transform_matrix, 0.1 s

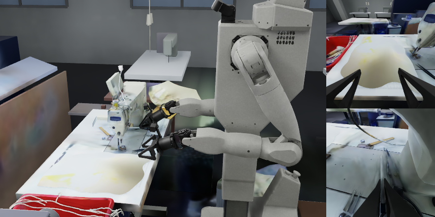R 553 -221 34, 83 17 -53, 20 -98 1, 8. L 450 249 117, 93 1 -36, 1 -100 0, 89. Camera 141 1729 869, 14 -93 -34, -99 -14 0
right matrix: 0.519 0.203 0.830 0.553 0.113 -0.979 0.169 -0.221 0.847 0.006 -0.531 0.034; gripper: 0.008
left matrix: 0.358 0.006 0.934 0.450 0.004 -1.000 0.005 0.249 0.934 0.002 -0.358 0.117; gripper: 0.089

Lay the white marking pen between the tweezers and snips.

right matrix: 0.525 0.198 0.828 0.549 0.111 -0.980 0.164 -0.215 0.844 0.006 -0.536 0.034; gripper: 0.000
left matrix: 0.358 0.007 0.934 0.450 0.004 -1.000 0.006 0.252 0.934 0.002 -0.358 0.117
